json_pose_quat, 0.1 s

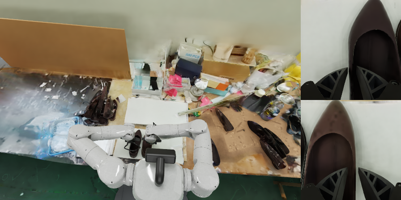R 288 43 94, 5 -4 -100, -5 -100 4, 20. L 288 210 96, 4 2 -100, -4 -100 -2, 25. Camera -88 36 1347, 53 3 -84, 8 -100 1
{"right": {"position": [0.288, 0.043, 0.094], "rotation": [0.019, 0.999, -0.024, 0.027], "gripper": 0.020}, "left": {"position": [0.288, 0.210, 0.096], "rotation": [0.011, -1.000, 0.018, -0.019], "gripper": 0.025}}

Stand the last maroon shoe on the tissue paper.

{"right": {"position": [0.286, 0.043, 0.094], "rotation": [0.019, 0.999, -0.024, 0.026]}, "left": {"position": [0.286, 0.211, 0.095], "rotation": [0.011, -1.000, 0.018, -0.018], "gripper": 0.026}}
